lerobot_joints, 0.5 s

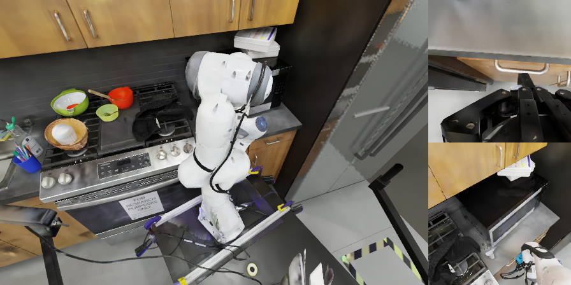R joints -17 -5 -36 -164 83 156 59, 259 253 172, -6 51 -85, 98 -14 -16, 0. Camera -222 -354 1039, 36 57 -74, 85 -53 0
{"j1.pos": -17.0, "j2.pos": -5.4, "j3.pos": -35.6, "j4.pos": -164.5, "j5.pos": 82.9, "j6.pos": 155.5, "j7.pos": 58.7, "grip.pos": 0}

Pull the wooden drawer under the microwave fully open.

{"j1.pos": -19.4, "j2.pos": 18.4, "j3.pos": -35.7, "j4.pos": -158.1, "j5.pos": 113.1, "j6.pos": 132.5, "j7.pos": 27.9, "grip.pos": 1}
